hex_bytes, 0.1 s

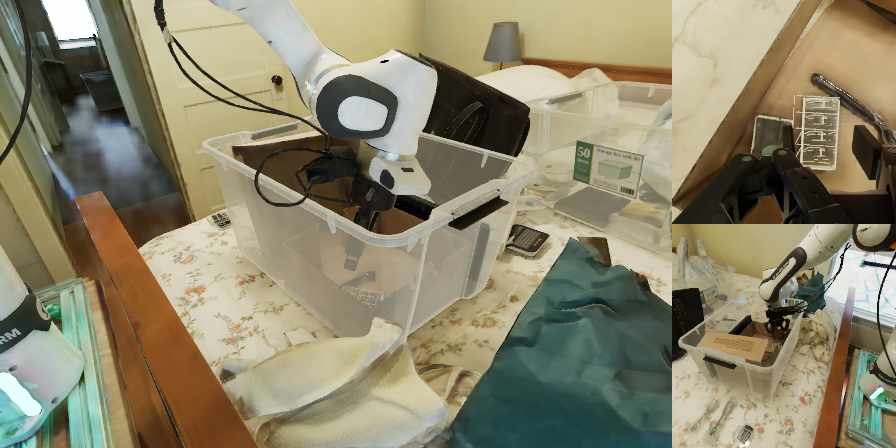R 12 423 600, -28 96 -2, 27 9 96, 47. Camera 538, -3 51 86, 100 5 0

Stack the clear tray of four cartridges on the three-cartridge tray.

7F18028577FF8097FD77F
